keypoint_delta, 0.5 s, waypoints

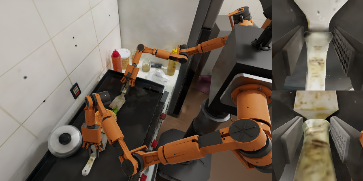R -84 862 704, -36 67 -65, -88 -1 48, 34. L -221 848 270, -6 92 -38, 99 1 -14, 35. Camera 1072, 0 77 64, 100 0 0

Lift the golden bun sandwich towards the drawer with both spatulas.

R515514532466488506526488473 L497504466469507527539508516
